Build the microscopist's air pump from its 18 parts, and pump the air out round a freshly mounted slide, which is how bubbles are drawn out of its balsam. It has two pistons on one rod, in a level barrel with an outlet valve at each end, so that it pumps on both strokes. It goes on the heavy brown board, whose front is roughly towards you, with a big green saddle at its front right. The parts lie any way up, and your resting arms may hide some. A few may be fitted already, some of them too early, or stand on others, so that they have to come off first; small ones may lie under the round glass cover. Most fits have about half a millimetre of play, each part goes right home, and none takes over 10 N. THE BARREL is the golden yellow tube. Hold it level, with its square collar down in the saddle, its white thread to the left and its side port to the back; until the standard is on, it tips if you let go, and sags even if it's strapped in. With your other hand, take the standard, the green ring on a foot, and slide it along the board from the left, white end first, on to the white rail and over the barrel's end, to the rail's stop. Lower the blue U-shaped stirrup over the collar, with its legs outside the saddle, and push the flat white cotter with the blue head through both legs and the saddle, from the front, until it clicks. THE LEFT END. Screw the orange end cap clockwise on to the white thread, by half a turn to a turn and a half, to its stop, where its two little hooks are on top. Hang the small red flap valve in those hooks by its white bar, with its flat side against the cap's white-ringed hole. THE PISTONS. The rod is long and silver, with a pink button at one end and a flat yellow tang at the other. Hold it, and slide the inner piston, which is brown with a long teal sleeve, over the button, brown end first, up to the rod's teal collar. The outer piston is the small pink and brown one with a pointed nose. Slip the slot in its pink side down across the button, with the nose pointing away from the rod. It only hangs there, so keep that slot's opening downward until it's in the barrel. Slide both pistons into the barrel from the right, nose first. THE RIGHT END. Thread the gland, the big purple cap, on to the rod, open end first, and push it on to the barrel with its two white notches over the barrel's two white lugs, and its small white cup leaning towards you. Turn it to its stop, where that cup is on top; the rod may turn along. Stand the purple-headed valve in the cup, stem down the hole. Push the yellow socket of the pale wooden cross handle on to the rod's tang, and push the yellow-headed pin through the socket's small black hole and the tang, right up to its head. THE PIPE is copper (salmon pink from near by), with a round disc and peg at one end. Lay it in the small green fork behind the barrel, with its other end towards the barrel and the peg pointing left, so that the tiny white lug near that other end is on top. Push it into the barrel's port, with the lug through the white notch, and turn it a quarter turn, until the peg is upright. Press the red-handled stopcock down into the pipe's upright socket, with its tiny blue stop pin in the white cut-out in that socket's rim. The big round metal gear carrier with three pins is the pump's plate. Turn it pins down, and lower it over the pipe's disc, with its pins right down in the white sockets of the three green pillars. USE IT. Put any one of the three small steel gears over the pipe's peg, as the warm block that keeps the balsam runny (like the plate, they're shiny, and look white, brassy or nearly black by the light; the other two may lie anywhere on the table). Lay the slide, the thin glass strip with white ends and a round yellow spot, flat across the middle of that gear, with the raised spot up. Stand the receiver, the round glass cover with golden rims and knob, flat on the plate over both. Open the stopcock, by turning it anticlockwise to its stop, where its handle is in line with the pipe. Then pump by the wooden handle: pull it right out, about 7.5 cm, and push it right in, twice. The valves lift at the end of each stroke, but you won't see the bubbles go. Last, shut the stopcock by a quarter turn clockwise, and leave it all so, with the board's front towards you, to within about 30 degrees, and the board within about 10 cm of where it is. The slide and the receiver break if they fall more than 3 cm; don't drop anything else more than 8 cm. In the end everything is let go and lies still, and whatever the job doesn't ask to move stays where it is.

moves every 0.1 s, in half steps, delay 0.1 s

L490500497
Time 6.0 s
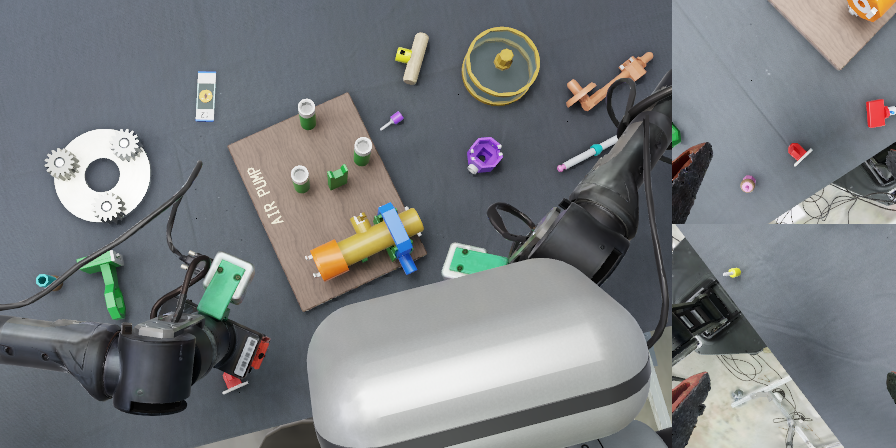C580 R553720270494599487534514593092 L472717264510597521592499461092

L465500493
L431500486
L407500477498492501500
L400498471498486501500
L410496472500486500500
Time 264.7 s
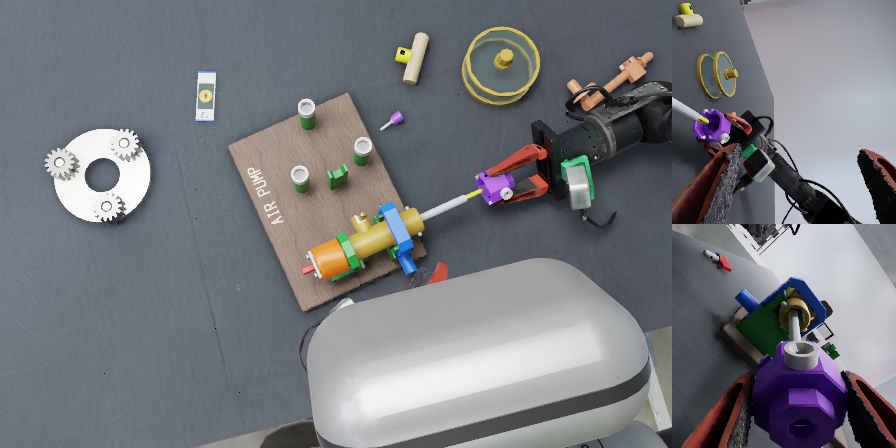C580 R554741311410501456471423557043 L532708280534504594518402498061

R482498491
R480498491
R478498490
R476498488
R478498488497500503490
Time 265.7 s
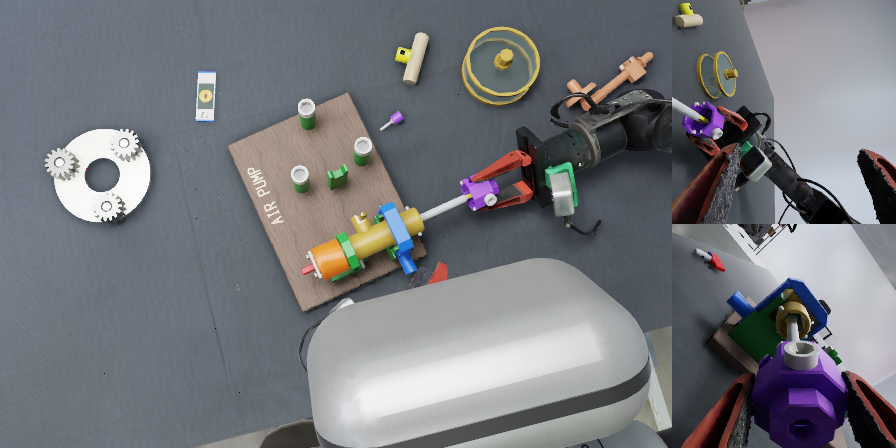C580 R548741309410500457472423558043 L532708280534504594518402498061

R484498490
R484498490
R484498490
R480498489
R478498488
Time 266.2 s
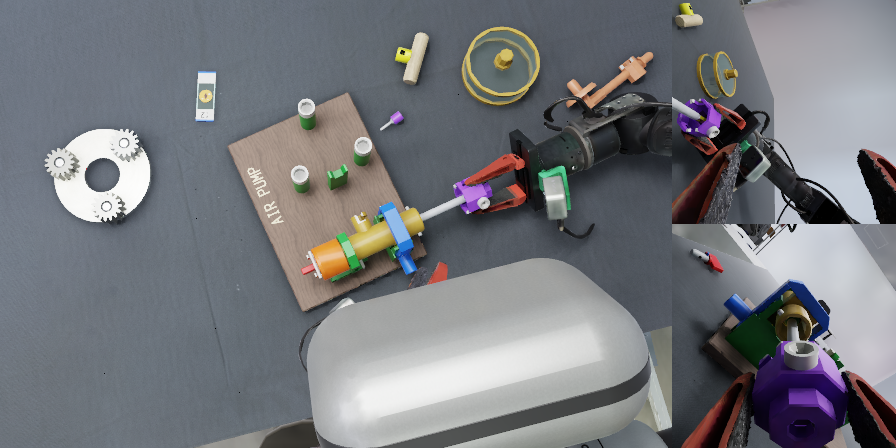C580 R546741308410500457473423558043 L532708280534504594518402498061

R477498486500496500490
R479498486
R478498488
R478498488
R477496486
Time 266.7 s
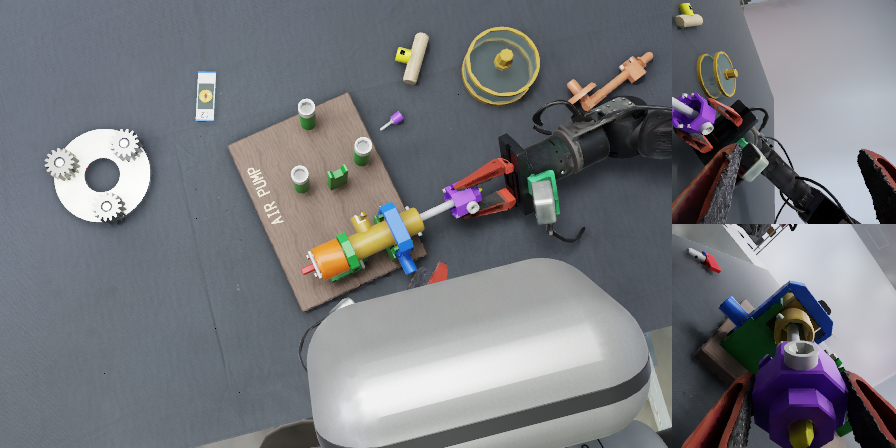C580 R542741306410500457472423558043 L532708280534504594518402498061

R477496486
R484498490
R484498490
R484498490
R484496490
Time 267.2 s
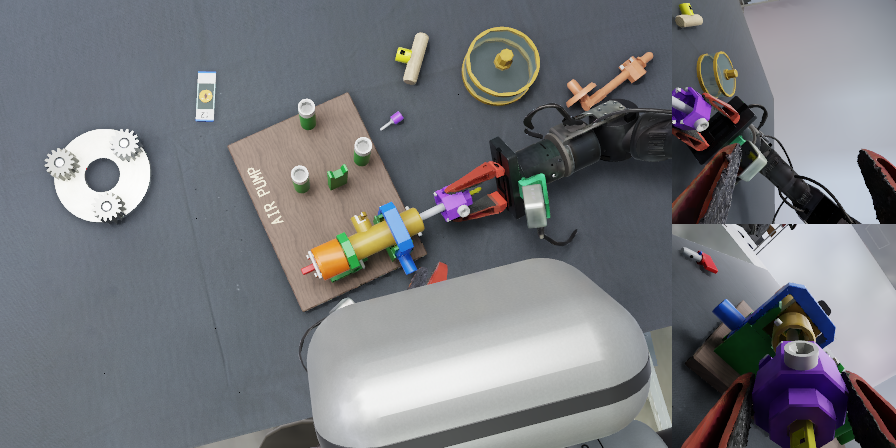C580 R539741305410500457472423557043 L532708280534504594518402498061

R482496489
R484498490
R484498490
R486498490
R486498490
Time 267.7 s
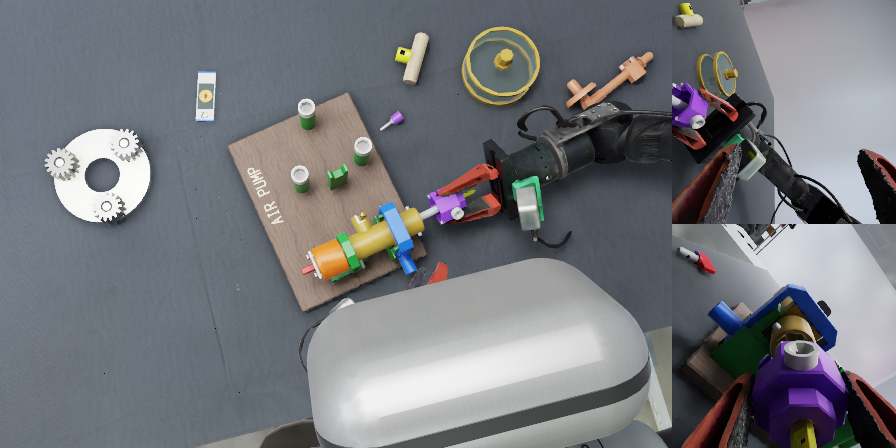C580 R537740304410500457472423557043 L532708280534504594518402498061

R486496490
R486496490
R488498491
R488498491
R488498491
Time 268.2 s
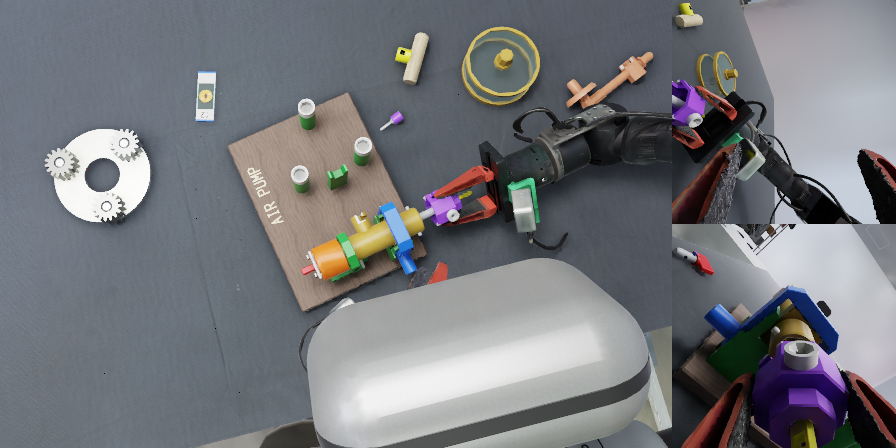C580 R536740303410500457472423557043 L532708280534504594518402498061

R490498491
R490498491
R488498491
R488498491
R488498491
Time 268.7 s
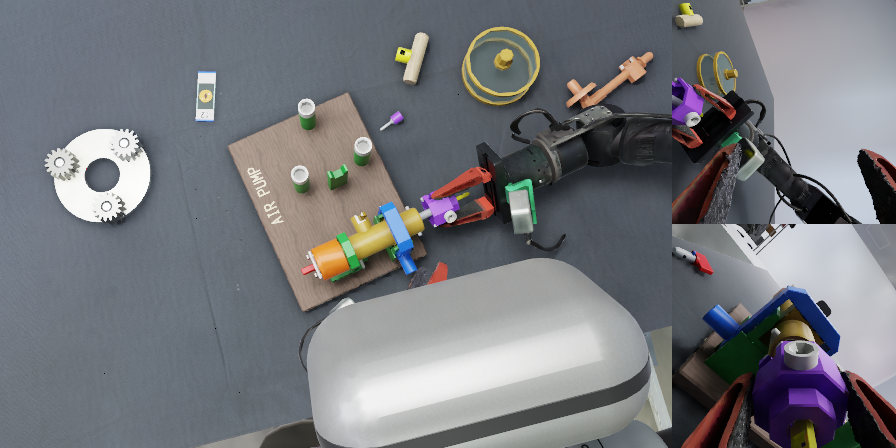C580 R535740303410500457472423557043 L532708280534504594518402498061

R488498491
R486498490
R488498491
R490498491
R492498492
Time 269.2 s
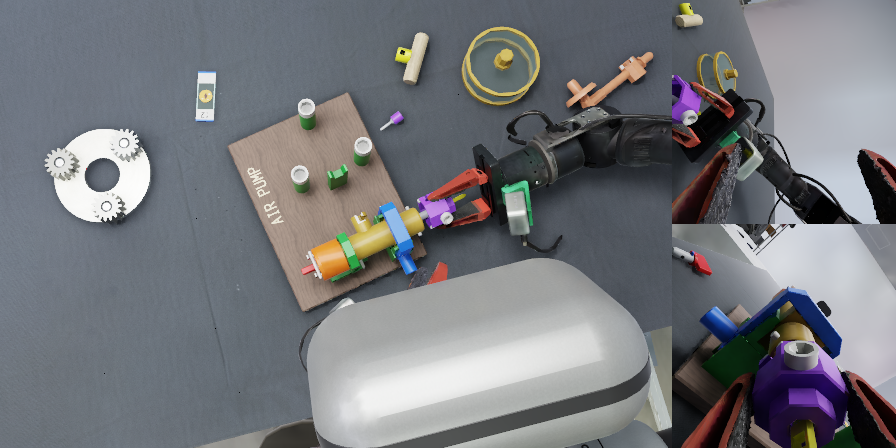C580 R534740302410500457472423557043 L532708280534504594518402498061

R493498494
R495498495
R497498497
hold
hold
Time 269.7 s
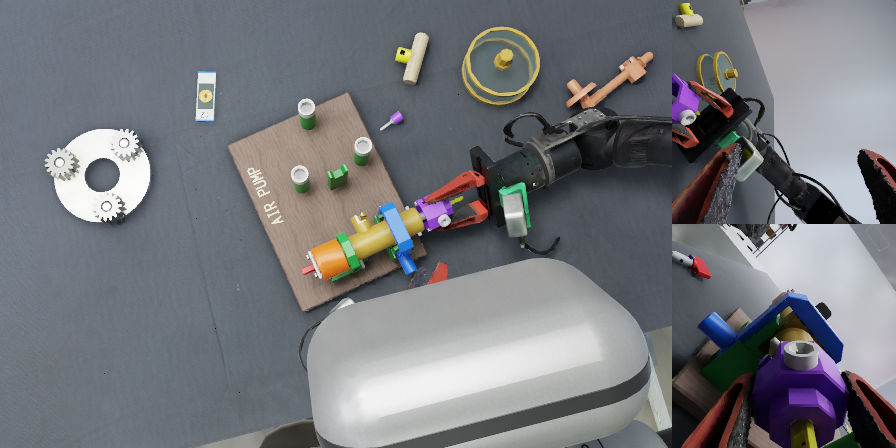C580 R533740302410499456472423558043 L532708280534504594518402498061

hold
R500502500
R498504499
hold
hold
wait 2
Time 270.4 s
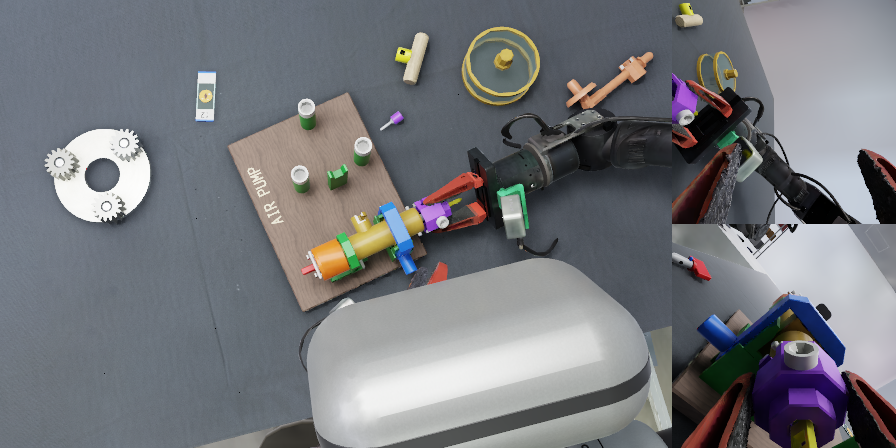C580 R533740301410499456472423558043 L532708280534504594518402498061

hold
R500500500
R498500499
R497500497
R497500497
R495498495
R493498494
R493498494
R495498497
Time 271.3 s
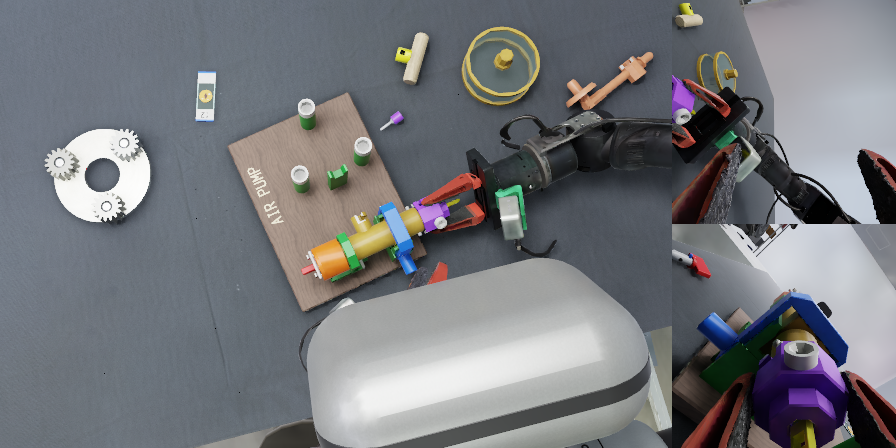C580 R532741301410500456472423558043 L532708280534504594518402498061

R495498497
R495498497
R493498494
R491500494
R491500494
R491500496
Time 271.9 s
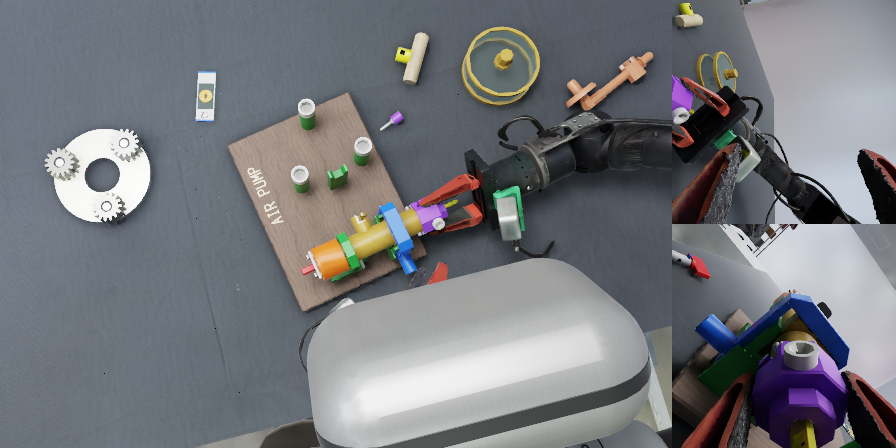C580 R531740300410499456472423558043 L532708280534504594518402498061

R489500493
R487500493
R487500493
R489500493
R493500494
R495500497
R493500494
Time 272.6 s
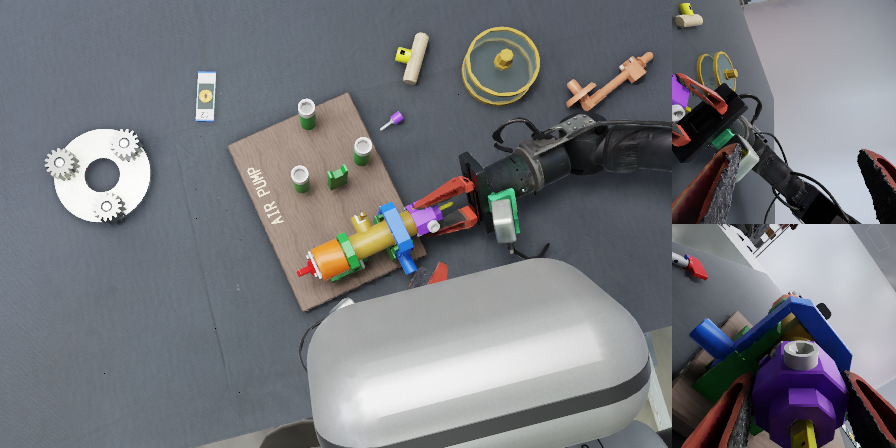C580 R530740300410499456472423558043 L532708280534504594518402498061

R493500494
R491500494
R489500493
R488500491
R488500491
R488498491
R486498490498498501490
R486498490
R485498488
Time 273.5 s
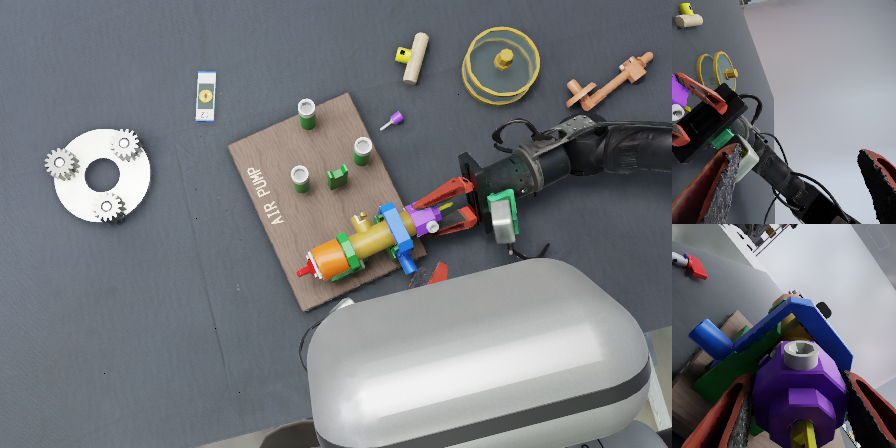C580 R530740300410500457472423558043 L532708280534504594518402498061

R483498487
R481496487
R481496485
R479496484
R477496484
R478496482499496504490
R500500500500500500490
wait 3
R497500497
R495500497
R493500494
R493500494
R491498494
R490498491499498502490
R490498491
R488498491
R487498488
R485496488
R483496485
R483496485499496504490
R481496485
R479496484
R478494482
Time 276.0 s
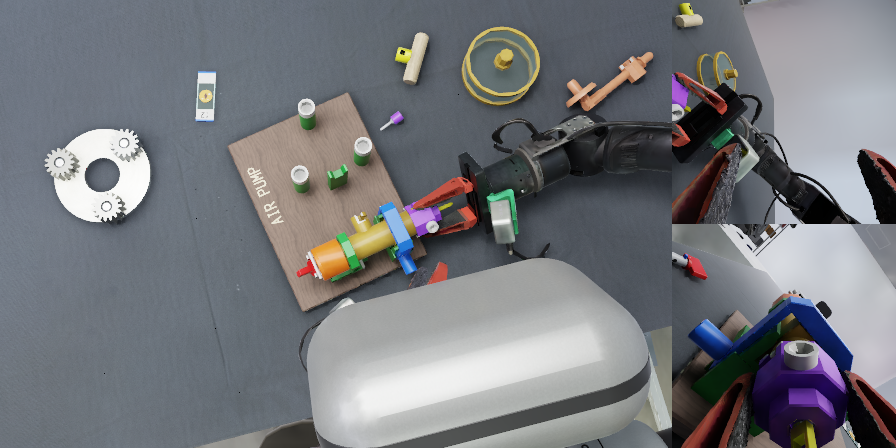C580 R530740300410500457472423558043 L532708280534504594518402498061

R478494482499496504490
R478494482499496504490
R478494482499496504490
R478494482499496504490
R478496482499496504490
R478496482497496503490
R478494482497496503490
R478494482
R478496482
R478494482
R480496482
R481496485
R481496485
R483496485
R485496488
R487496488499498502490
R488496491
R488498491
R490498491
R491498494
R491498494
R491498494
R491498494
R491498494
R491498494
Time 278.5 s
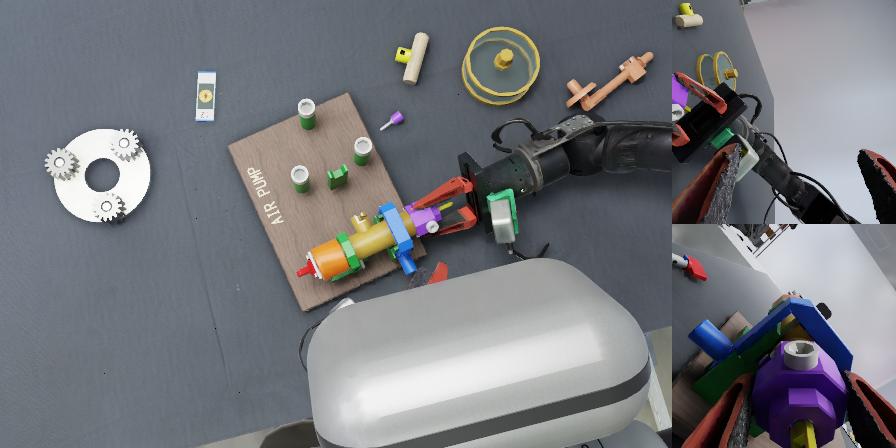C580 R529740300410499456472423558043 L532708280534504594518402498061

R491498494
R491498494
R491498494
R491498494
R493498494
R495498497
R497498497
R499498498500500500490
R500498500
R502498501
R501498502
R503498503
R505498503
R503498503
R503498505
R503498505
R503498503
R503500503
R503500503
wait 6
R500500500
R499500498
R497500495
R497500495
R495498495
R495498495
R494500492
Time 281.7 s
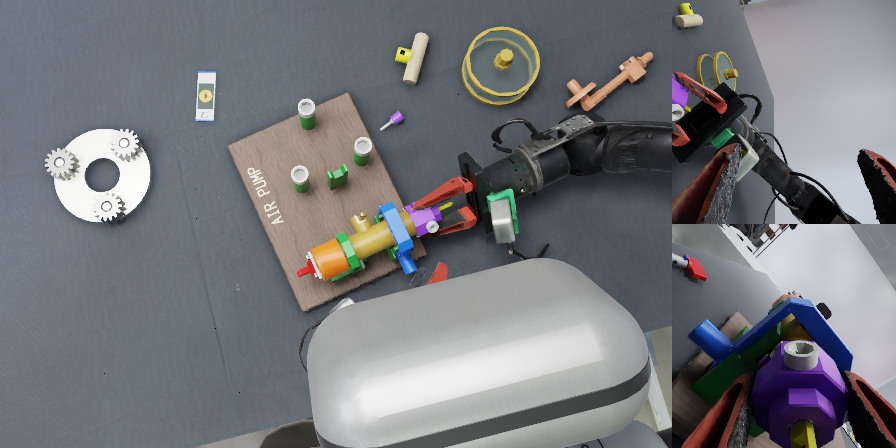C580 R529740300410499456472423558043 L532708280534504594518402498061

R494500492
R492500492
R490500491
R490500489
R489498489
R489498489
R487498488
R485498486
R483498485
R483496485
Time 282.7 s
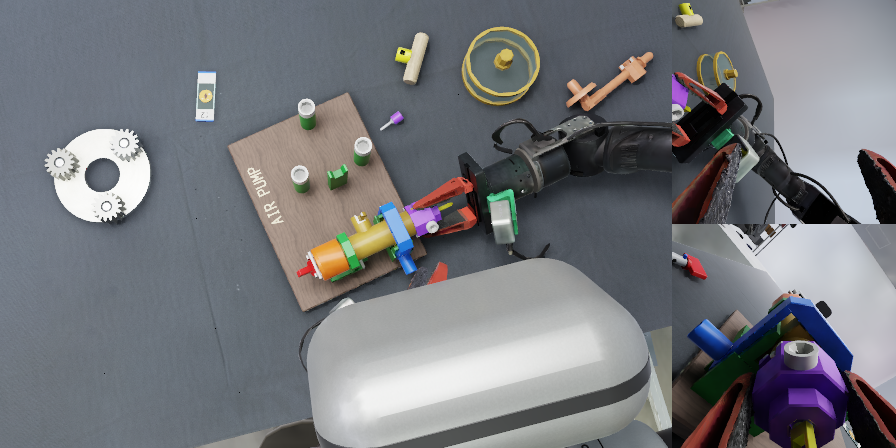C580 R529740300410500457472423558043 L532708280534504594518402498061

R482496483499496504490
R482496483
R480496482
R478496482
R478494480499496504490
R477494479499496504490
R477494479497496503490
R477494479497496503490
R477494479499496504490
R477496479499496504490
R477494479499496504490
R477494479499496504490
R477494479499496504490
R478494480497496503490
R478496480497496503490
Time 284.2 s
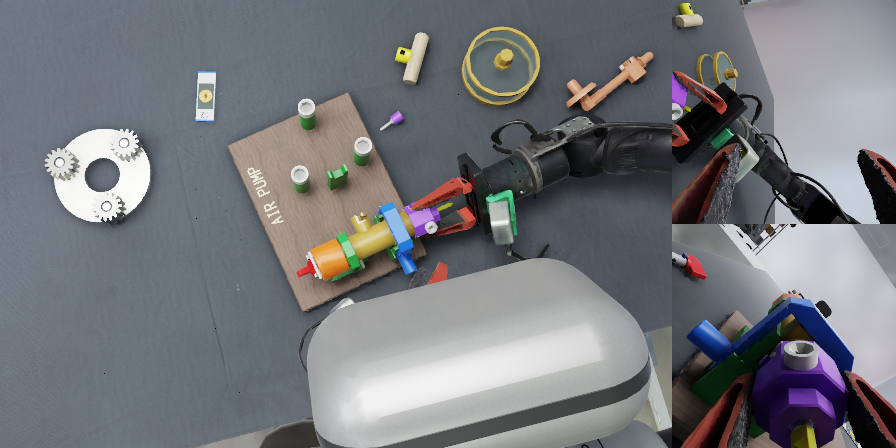C580 R529740299410500457472423558043 L532708280534504594518402498061

R482494483499496504490
R484496483
R485496486496496501490
R487498488492496500490
R489498489492498500490
R490500491492498498490
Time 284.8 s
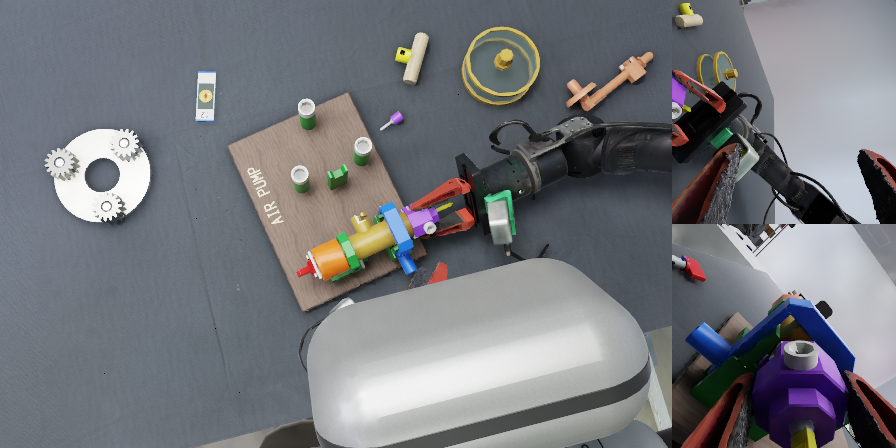C580 R529740299410500456472425559043 L532708280534504594518402498061

R492500492490498497490
R494500492492498498490
R493500494494500498490
R495502497494500498490
R497502497492500498490
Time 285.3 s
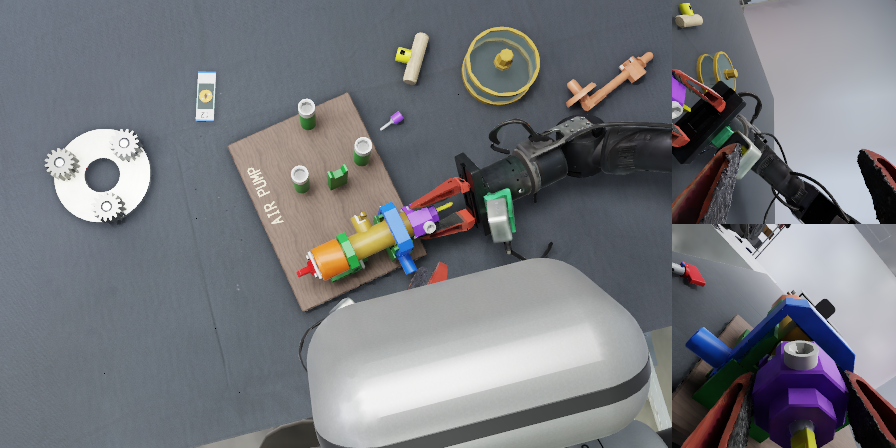C580 R529740299410500457470429563043 L532708280534504594518402498061

R499502498493500496490
R499504498493500496490
R500504500
R498502499484500492490
R498502499471500486490
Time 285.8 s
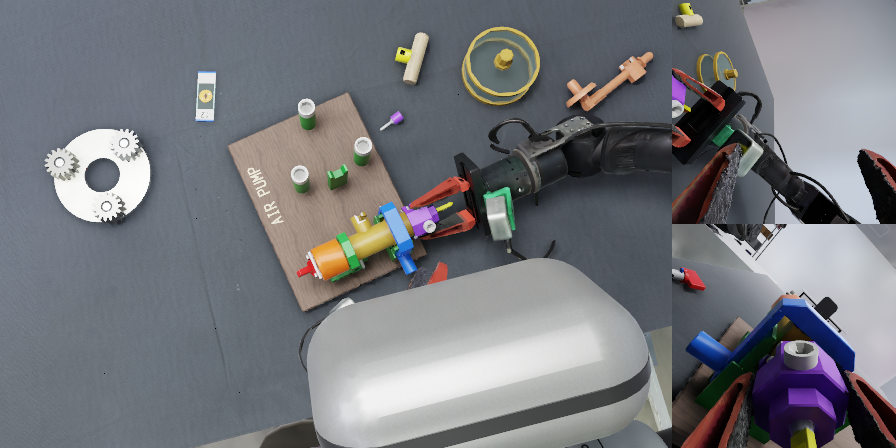C580 R529740299410499457467436569043 L532708280534504594518402498061

R499502502469500486490
R498502501467502485490
R498502501467502485490
R500502500469500486490
R500502500469500486490
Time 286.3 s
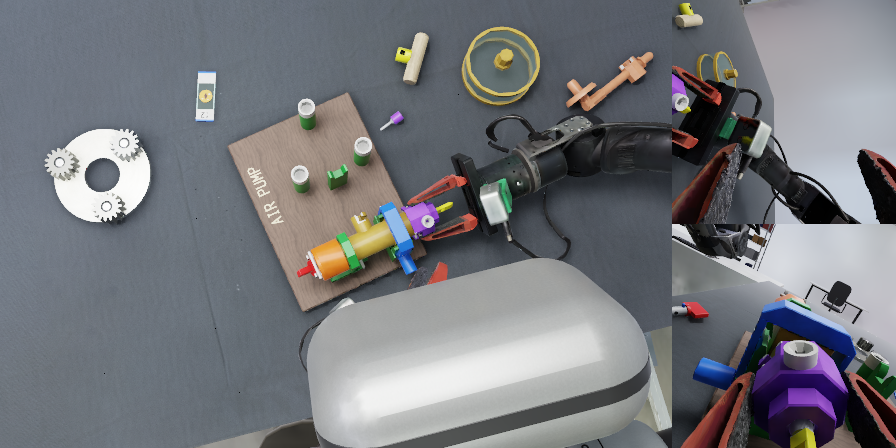C580 R529740299410499457460464584043 L532708280534504594518402498061

R498502501469500486490
R498504501474500487490
R498502501482500491490
R498500501487500493490
R498502501487500493490
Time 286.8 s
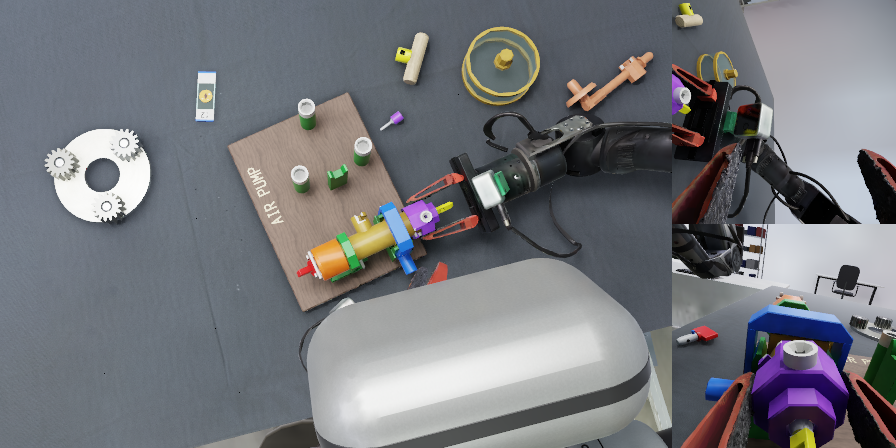C580 R529740299410499457458486590043 L532708280534504594518402498061

R499502502487500494490
R499500502487502494490
R498500499487500493490
R500502500487500493490
R499500502487500494490
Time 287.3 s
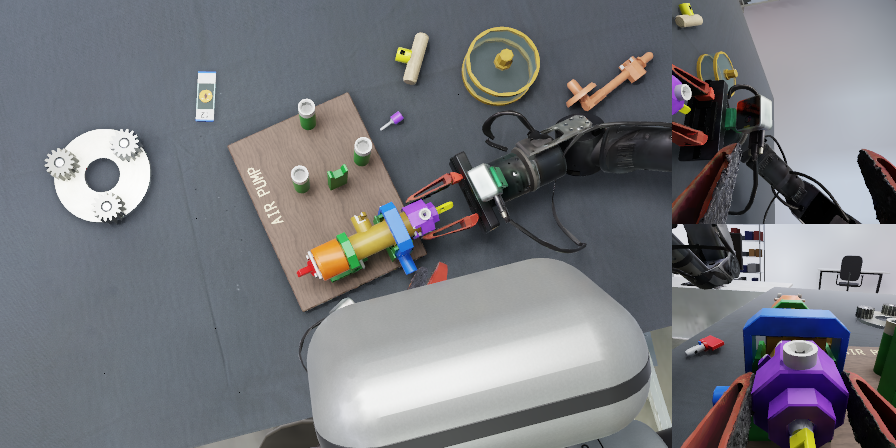C580 R529740299410499457457499590043 L532708280534504594518402498061

R499500502487500494490
R498502501486502492490
R500500500500500500490
R500500500500500500490
hold
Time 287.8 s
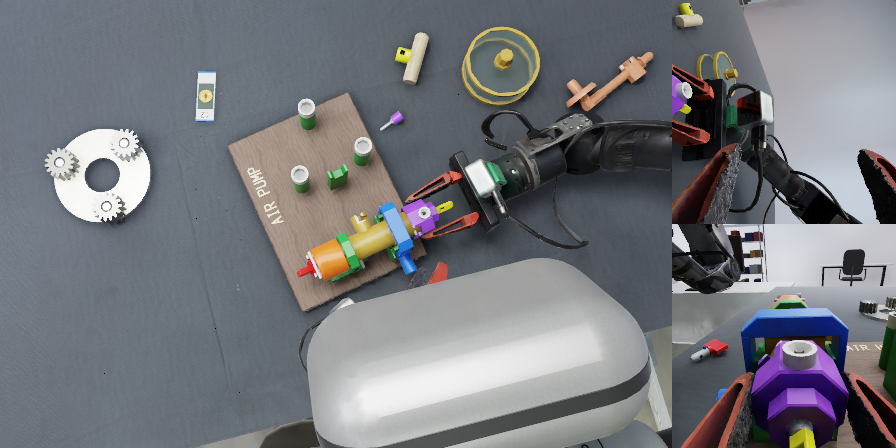C580 R529740299410499457457503590043 L532708280534504594518402498061

hold
R500500500498500499526
R500500500498500499526
R500500500498500499521
R503502503501502498505
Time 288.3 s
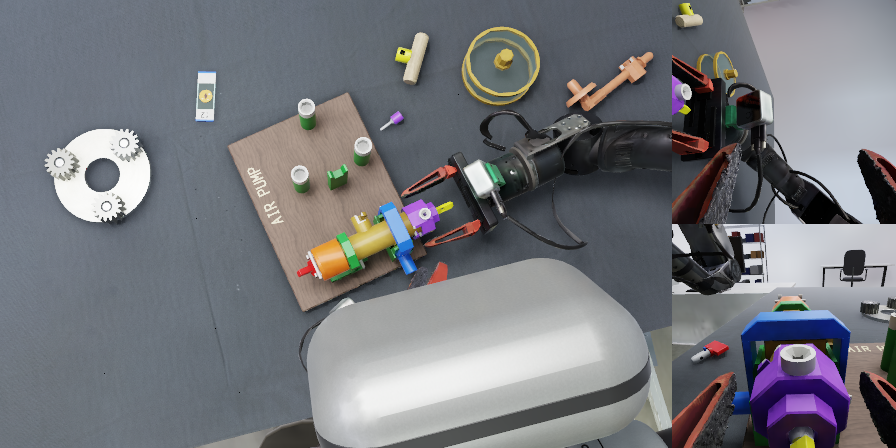C580 R528740299410499456456504590066 L532708280534504594518402498061

R503502503
R503502503
R503502503
R513502507
R521500514
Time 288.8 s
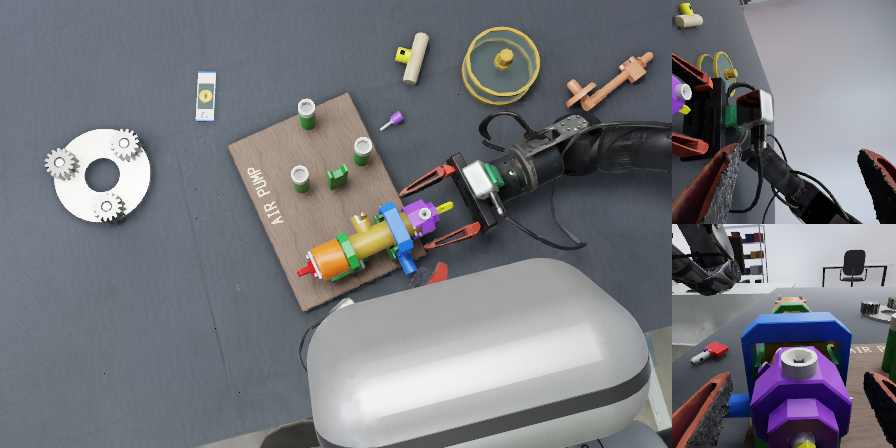C580 R528740298410499457457504590067 L532708280534504594518402498061

R525500515
R525502517
R523502516
R521500516
R517500515502500501500
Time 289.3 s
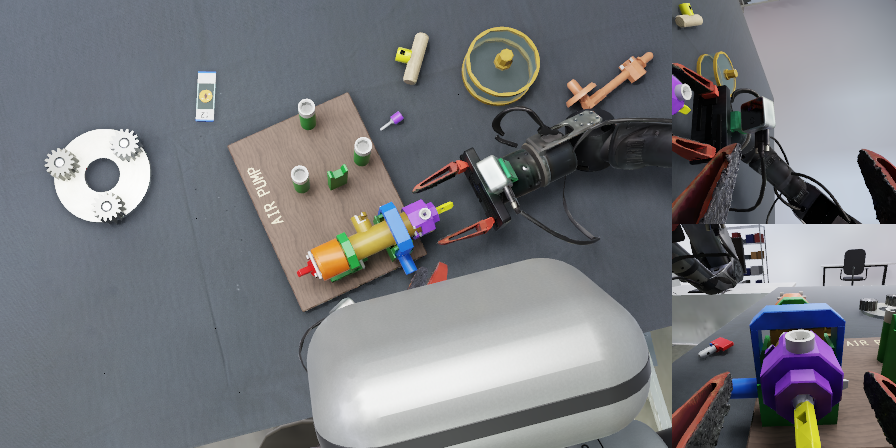C580 R533740300410499456456505590067 L532708280534504594518402498061

R521474516
R525448517
R519458515
R510484511
R503496505
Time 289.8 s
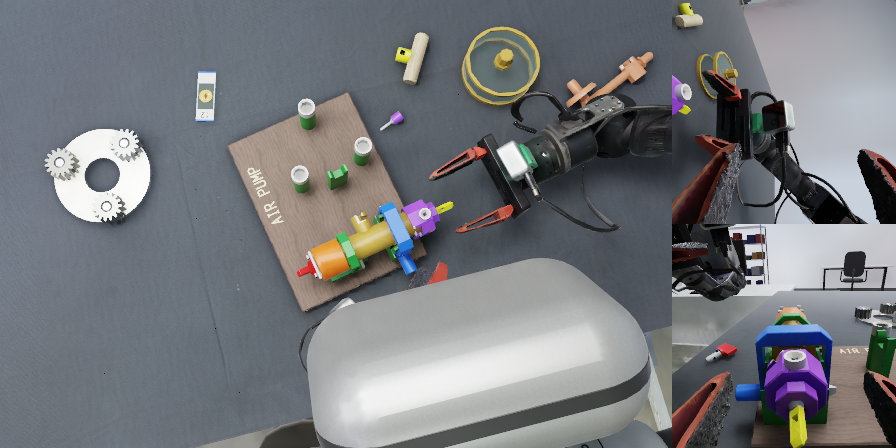C580 R537734303410499456456503590067 L532708280534504594518402498061

hold
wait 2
R496498509496504499500
R483494526491512496500
R465490553481522493500
R451482576473530491500
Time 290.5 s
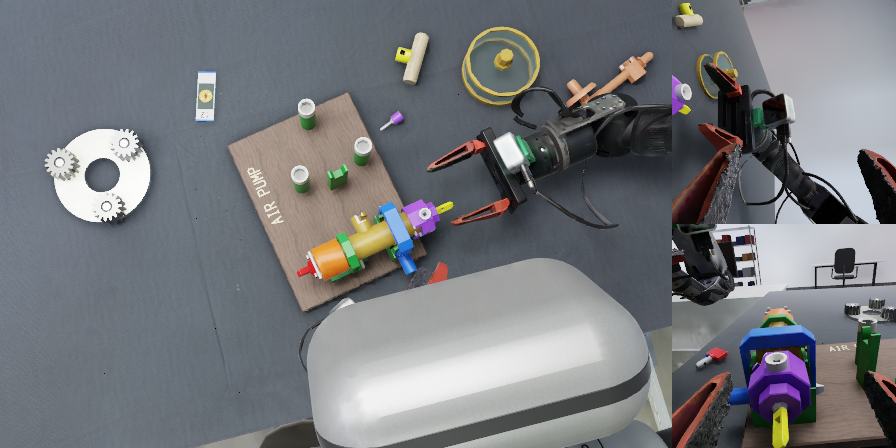C580 R535733309406499465465513593067 L532708280534504594518402498061

R441480598464536488500
R435480613456540486500
R436484626448546486500
R441488629441548487500
R449498623436546485500
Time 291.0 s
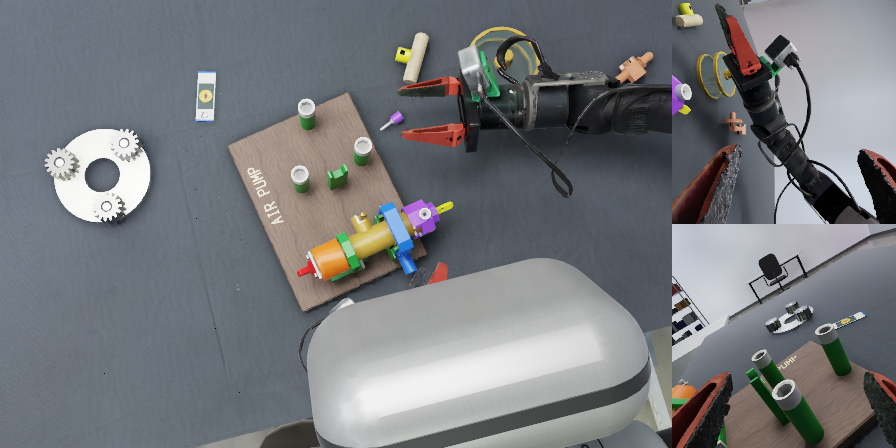C580 R521730338400506504506557582067 L532708280534504594518402498061

R456506612430546484500
R460512597427544485500
R465516578429540487500
R470520558431536488500
R473520540433532486500
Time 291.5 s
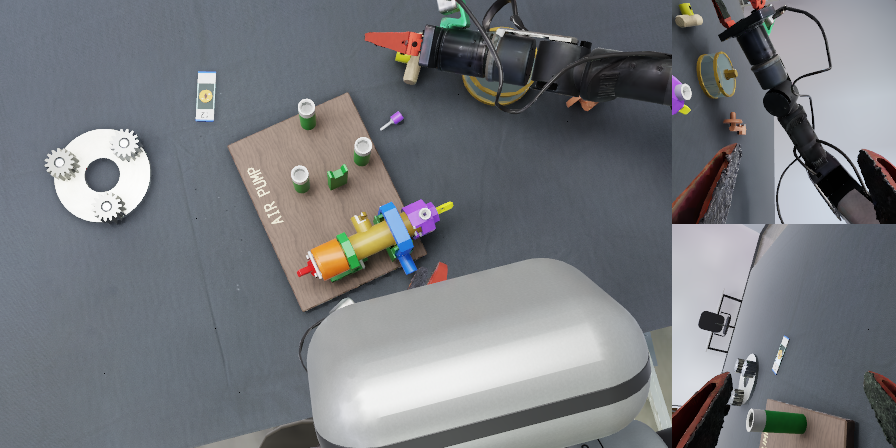C580 R514736361411533530540590519067 L532708280534504594518402498061

R475516522440528486500
R479510509447524490500
R481508501459516491500
R486506496469512492500
R490500497483506495500
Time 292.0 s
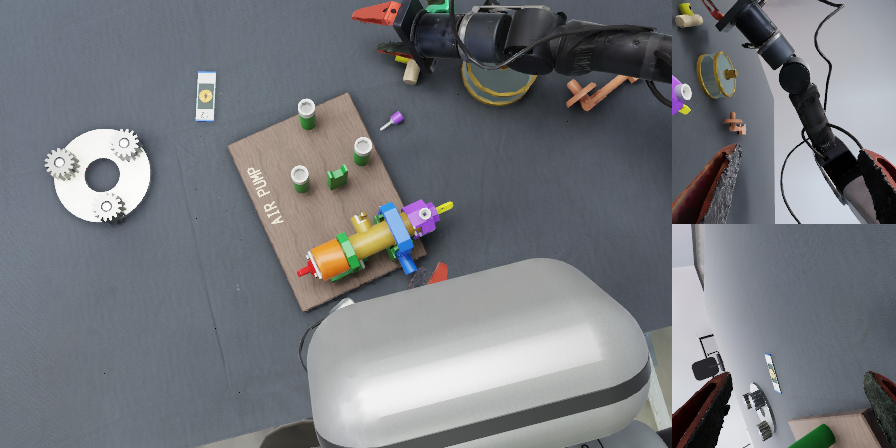C580 R512741363422556527548582469067 L532708280534504594518402498061

R492496500
R494498500
R495498503
R496498501
R496498501
R496498501
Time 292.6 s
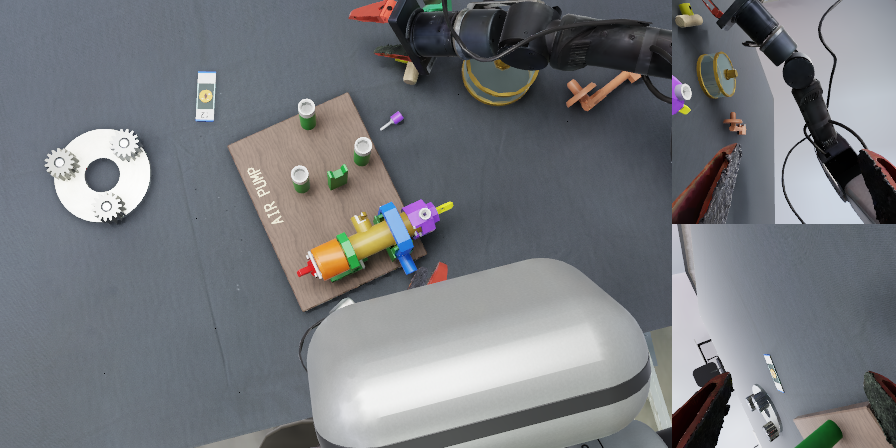C580 R511741363422557526548581466067 L532708280534504594518402498061

hold
hold
R502504501499502498500
R505512497489504493500
R507520487477508486500
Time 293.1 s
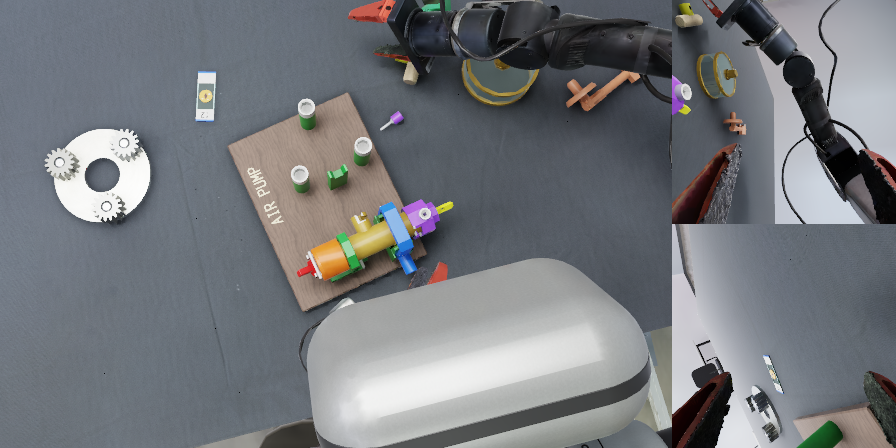C580 R511742363424560525549579463067 L532708280534504594518402498061

R511524480466512479500
R516524471462514473500
R520520464457516468500
R526516455455516465500
R527506451458514464500
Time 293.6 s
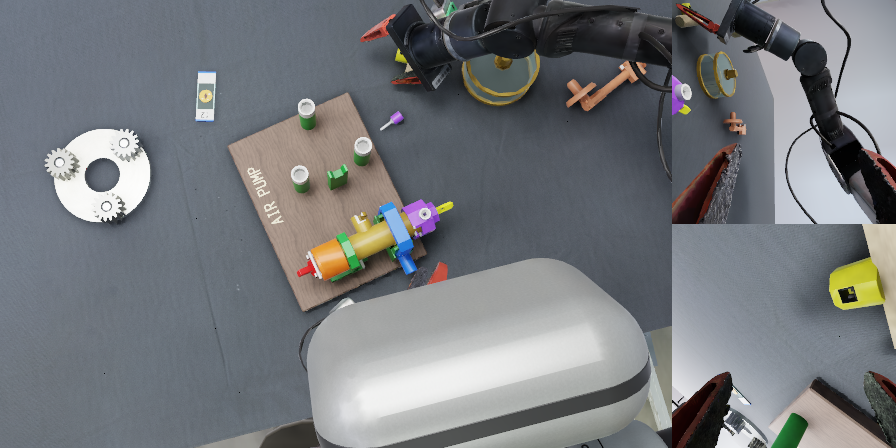C580 R518749355446584507559544433067 L532708280534504594518402498061

R530500448460512465500
R530492450466512466500
R528488456473510470500
R521486466479504478500
R512488478487502488500
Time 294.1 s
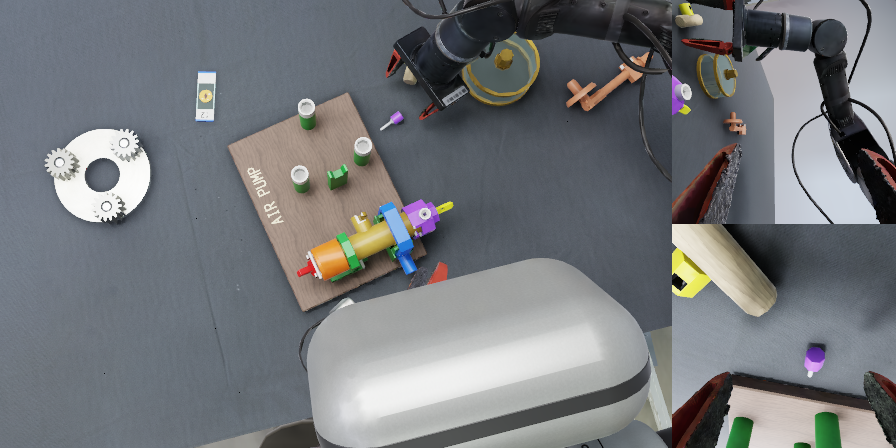C580 R526749343472595485560505420067 L532708280534504594518402498061

R504494493495502495500
hold
hold
hold
hold
R497508497500500500465
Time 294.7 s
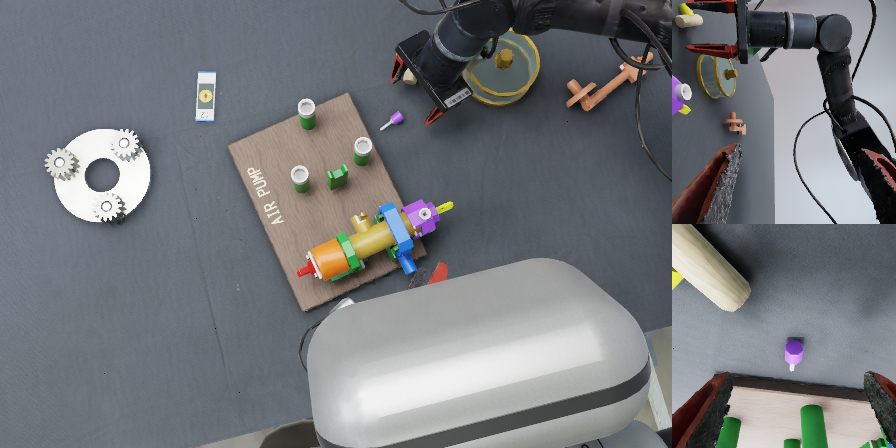C580 R527748342474595483559502419067 L532708280534504594518402498061

R495514497502500501465
R493520496501500502479
R495524495
R498522493
R497518495
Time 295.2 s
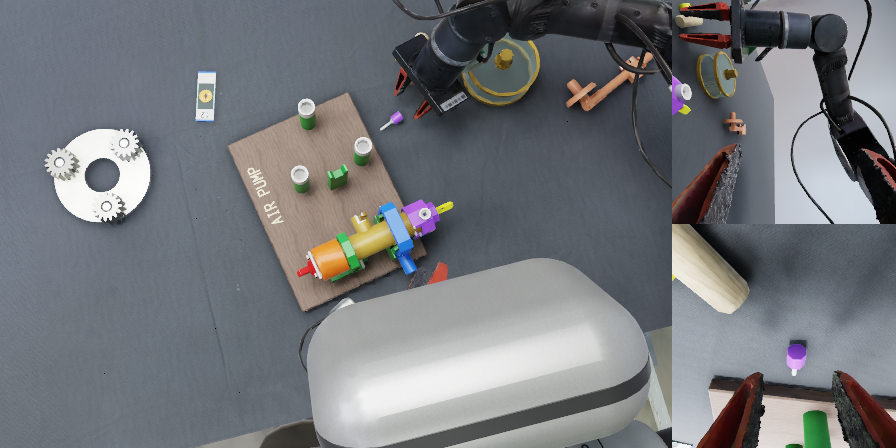C580 R526751341473595483558502419034 L532708280534504594518402498061

R495518497
R495518497
R495516495
R497514495501500502500
R497514497
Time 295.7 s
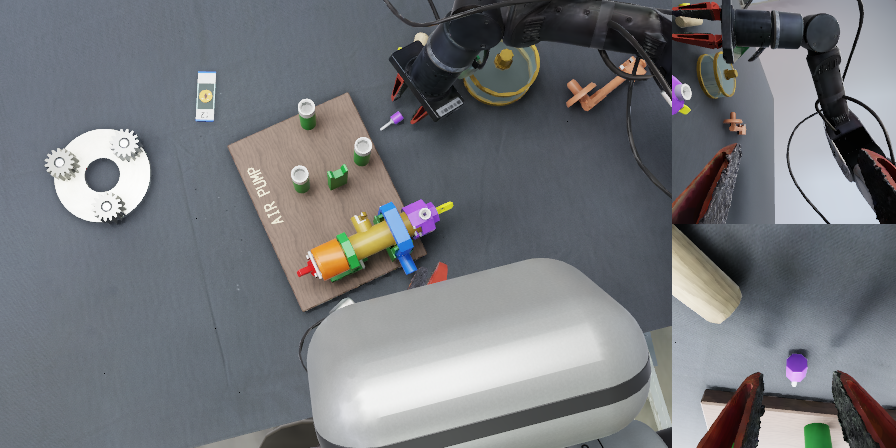C580 R525754341473595484558503419034 L532708280534504594518402498061

R499512496
R501512496
R499512496
R497510495
R497510497
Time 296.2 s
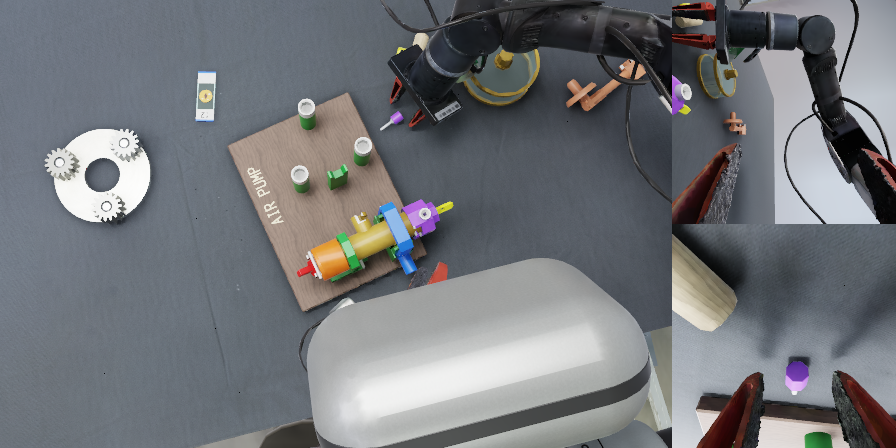C580 R525756340473595484558503419034 L532708280534504594518402498061

R496510499
R499510498
R499508498502498501500
R499508498
R497508497
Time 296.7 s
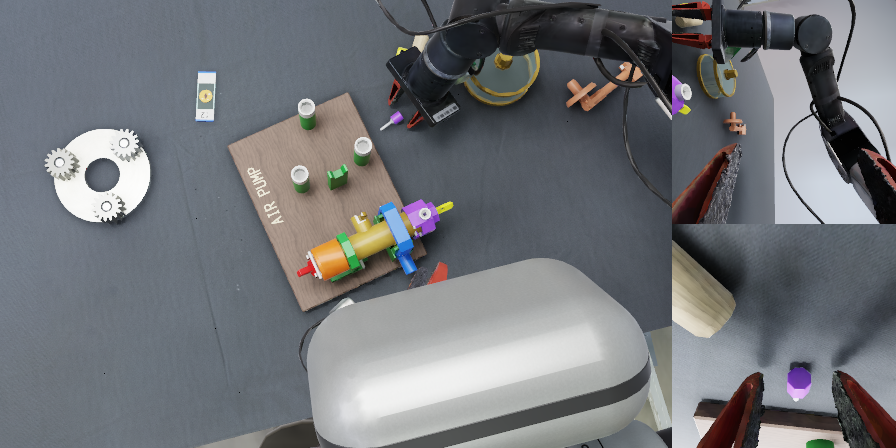C580 R524757341473595485558504419034 L532708280534504594518402498061

R497508495
R497508495
R499510498
R499510498
R499510498
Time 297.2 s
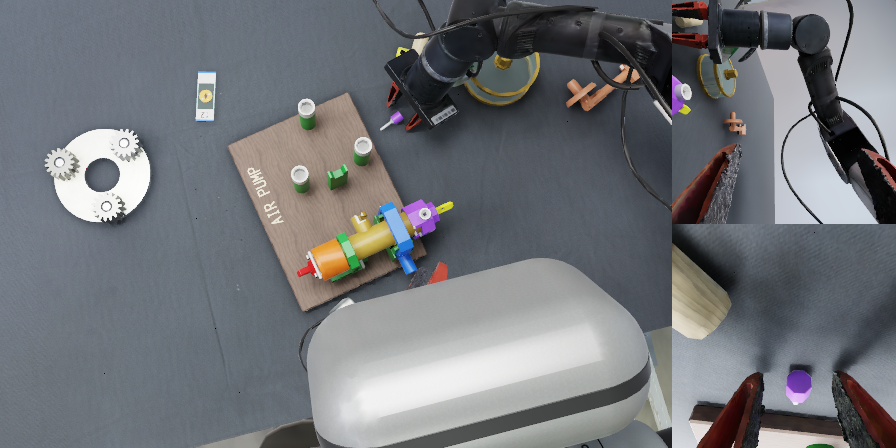C580 R524758340473595485558504419034 L532708280534504594518402498061

R499508498
R498506499
hold
hold
hold
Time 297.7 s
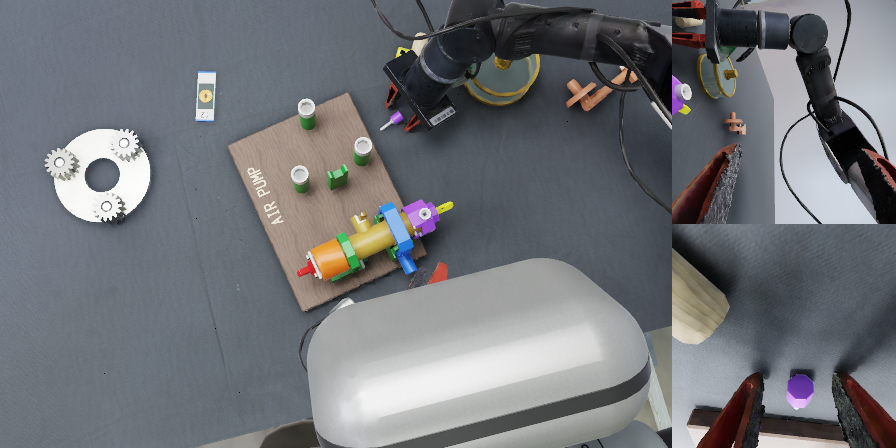C580 R523759340473595485559504419034 L532708280534504594518402498061

hold
hold
hold
hold
R500500500499500502466
R500500500499500502466
